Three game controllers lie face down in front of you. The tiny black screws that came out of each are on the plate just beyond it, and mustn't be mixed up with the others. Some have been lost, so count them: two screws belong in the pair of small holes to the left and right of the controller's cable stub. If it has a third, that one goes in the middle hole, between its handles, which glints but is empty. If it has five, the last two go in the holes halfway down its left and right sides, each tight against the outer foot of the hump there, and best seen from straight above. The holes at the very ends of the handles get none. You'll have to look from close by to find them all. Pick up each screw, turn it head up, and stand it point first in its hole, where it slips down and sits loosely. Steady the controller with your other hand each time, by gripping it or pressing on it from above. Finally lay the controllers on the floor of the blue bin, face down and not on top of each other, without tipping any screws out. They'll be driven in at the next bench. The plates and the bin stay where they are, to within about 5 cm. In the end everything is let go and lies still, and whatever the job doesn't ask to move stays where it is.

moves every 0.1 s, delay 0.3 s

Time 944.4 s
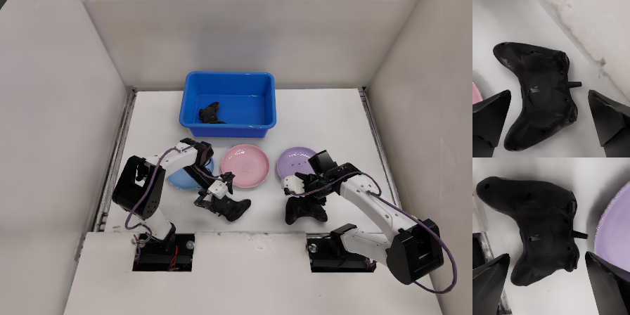C561 R562725331460592501504500600086 L489723330565555447437500422093

R500505503501499501500 L499508503501500500500
R500512507502498502500 L499515505502500500500
R499521509503498502500 L499524507503500499500
R497527511504498502500 L500533508504500499500
R498529505501498501500 L499534504502500500500
R500527499499498500500 L499532501501501500500
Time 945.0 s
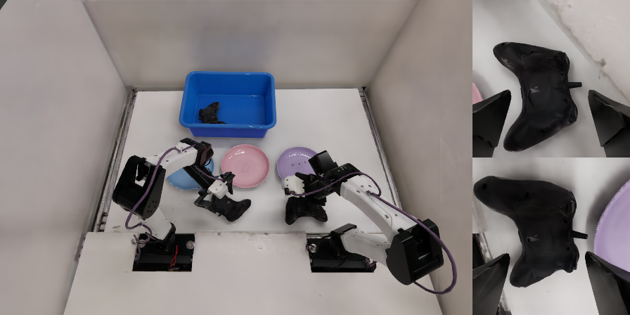C561 R563727331460592502504500600086 L489724330565555447437500422093

R499518499 L499522502
R499510501 L499515502
R498504503 L499508503503501499493
R498503503 L499506502503501499493
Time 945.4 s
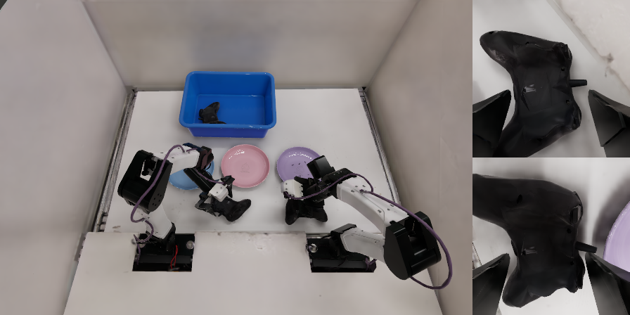C561 R563735331461592501505501600086 L488732330565554447438497422093

R498503502500498501460 L499506502503501500488
R499503501500498501460 L499506501503501500493
R499503500500498501460 L499505501502501500490
R500503499499498500460 L499504501502501500494
